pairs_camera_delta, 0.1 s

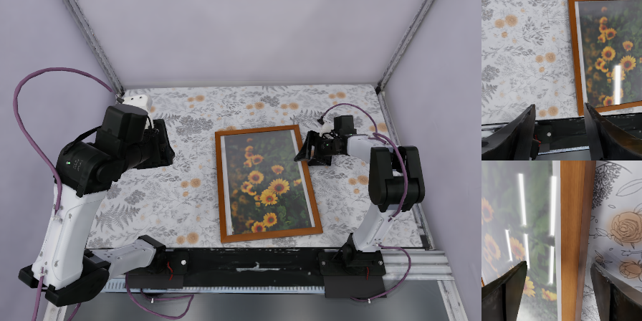R 234 -4 1055, -56 6 82, 81 23 54, 69. L -197 -19 701, 12 -27 96, 98 -9 -15, 52. Camera 959, -2 -49 -87

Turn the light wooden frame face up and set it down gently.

R: position x=+25 y=-8 z=+3 rotation rx=+1.7 ry=+8.5 rz=-2.5 grip=+2 | L: position x=+0 y=+0 z=+0 rotation rx=+0.1 ry=+0.0 rz=+0.0 grip=+1
